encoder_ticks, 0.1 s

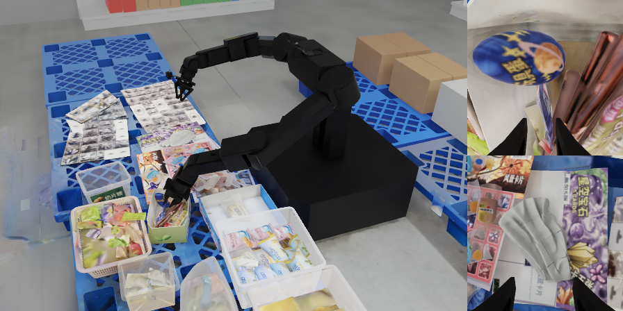R joints -19 71 25 -80 -84 13 56, 425 -495 232, 44 26 -86, 17 -96 -20, 47. L joints 64 -9 -87 38 -9 -39 -8, 631 75 82, 46 -21 -86, -78 37 -51, 23. Camera 867 1484 1270, -28 -78 -56, -94 34 0
1832,2861,2335,1137,1093,2196,2683,47,2776,1945,1059,2482,1943,1610,1962,23

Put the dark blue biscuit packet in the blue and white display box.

1832,2861,2335,1137,1093,2196,2683,48,2774,1957,1056,2457,1940,1617,1973,19
